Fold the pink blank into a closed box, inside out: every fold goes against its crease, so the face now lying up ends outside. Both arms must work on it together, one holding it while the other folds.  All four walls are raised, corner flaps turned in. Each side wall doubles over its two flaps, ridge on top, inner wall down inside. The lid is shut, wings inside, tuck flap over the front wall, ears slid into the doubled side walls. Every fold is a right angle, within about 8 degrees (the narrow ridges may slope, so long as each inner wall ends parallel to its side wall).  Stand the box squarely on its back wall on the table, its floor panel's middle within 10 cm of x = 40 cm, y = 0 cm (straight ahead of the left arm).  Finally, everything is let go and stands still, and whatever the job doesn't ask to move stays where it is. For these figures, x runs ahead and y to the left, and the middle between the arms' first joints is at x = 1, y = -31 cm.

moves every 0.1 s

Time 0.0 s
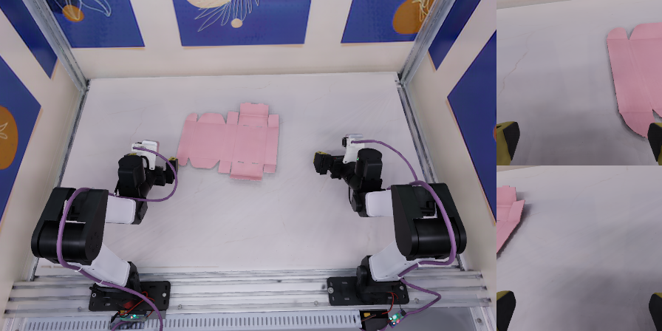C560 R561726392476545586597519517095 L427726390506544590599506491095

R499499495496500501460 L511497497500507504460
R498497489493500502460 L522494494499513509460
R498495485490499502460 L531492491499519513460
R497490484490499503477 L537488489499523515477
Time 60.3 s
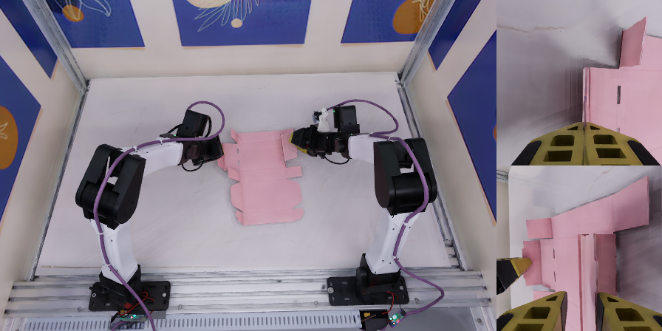C560 R529727402424554536559581502022 L474734399538581544589454507001

R499503501
R499503501
R500502501
hold
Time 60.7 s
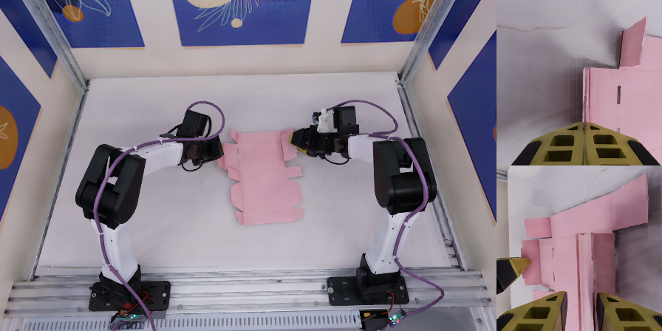C560 R529728402424554536559581502022 L474734399538581544589454507001

hold
hold
hold
hold
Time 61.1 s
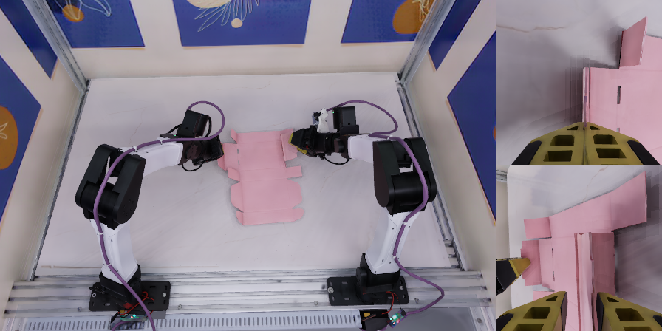C560 R529728402424555536559581501022 L474734399538581544589454507001

hold
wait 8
R500499501501500500478
R500499501501500500478
R500499501501500500492
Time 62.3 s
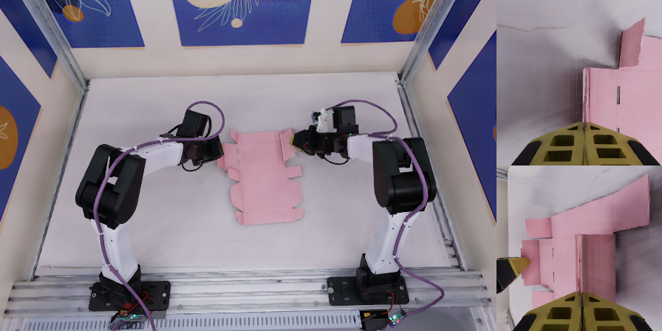C560 R529728402424554536559581503001 L474734399538581544589454508001

hold
R502501501
R502500501
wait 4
L500500500501500501529
L500500500501500501529
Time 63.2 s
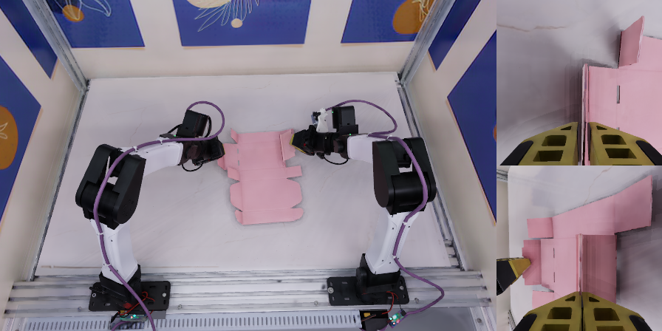C560 R529728403424554536559581501001 L474734399538581544589454508018

L499500501501500501521
L498499502
R499500499502498499500 L499499502
L500499502
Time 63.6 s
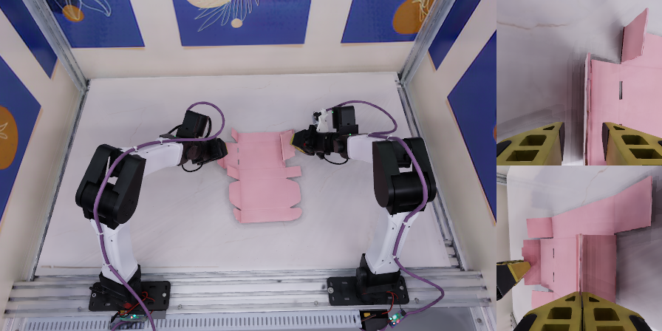C560 R529728403425555536559581500001 L474735399538581544589454507029

L500499502
L496492498
L493485494
L491479491499501502500
L490473489497502504500
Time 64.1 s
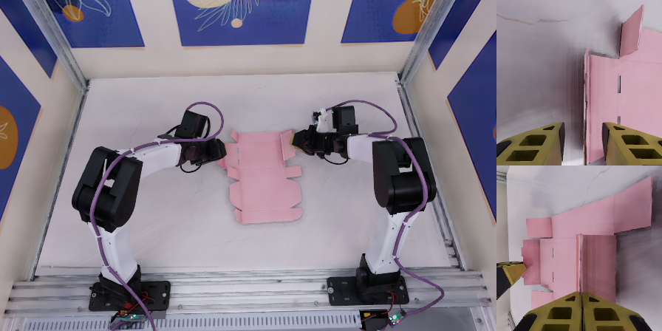C560 R529728403425555536559581502001 L473732396538582543589455507029

L490472488495502508500
L492471489493503511500
R505500490500500492500 L500472492492503514500
R511501480500501485500 L507474491491504515500
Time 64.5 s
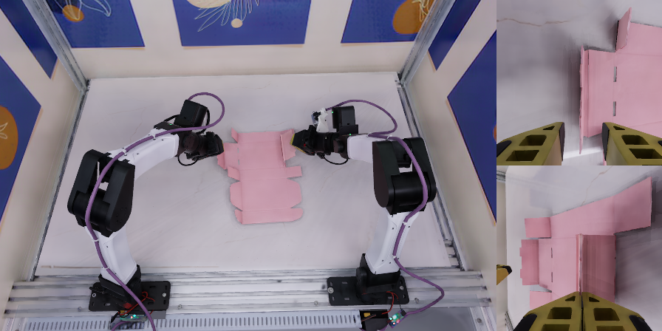C560 R529728403426556537561579503001 L472724395532587538593463506029

R514503466500502480500 L514484490490504516470
R514506452499503478500 L516499488487504517470
R509508456497502482500 L507514488487502515488
R507511457496503485500 L504518488486501515500
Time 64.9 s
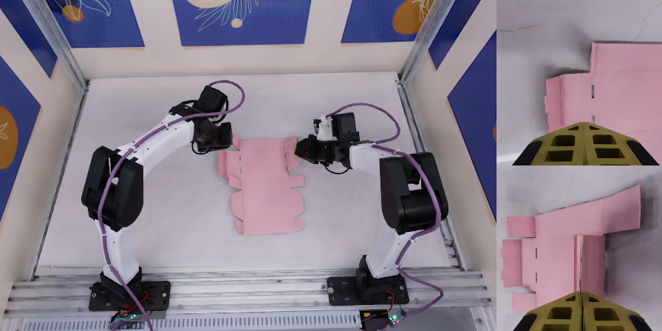C560 R531727394436566541573568505001 L479719395524592532596474503000

R508513460496504487500 L503513489487501514500
R508515456495504488500 L508506495490501513500
R507516465494503491500 L506506493492501510500
R506517469493503492500 L502509491492500510500
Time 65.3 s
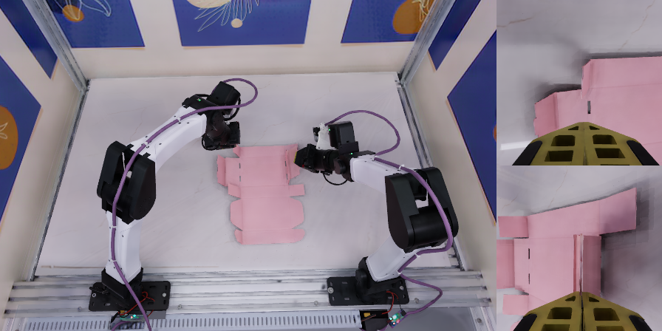C560 R532727386441568543577563506001 L483719395517595526598482501000

R506518470493503493500 L499510492492499510500
R506519467492503493500 L501509495493499509500
R505520467492503493500 L502508495493499508500
R506520469491503493500 L501508494493499508500
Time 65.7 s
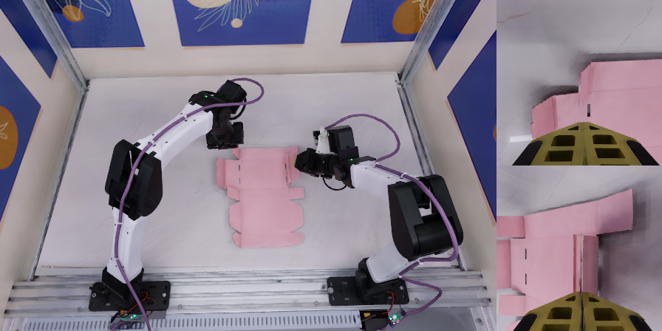C560 R532726383444569546579561506001 L484719395513596523599486500000

R506521468490503494500 L501508494494499507500
R506522468490502494500 L500509494494499507500
R506522467489502494500 L500509493494499507500
R506523468489502494500 L500509495494499507500
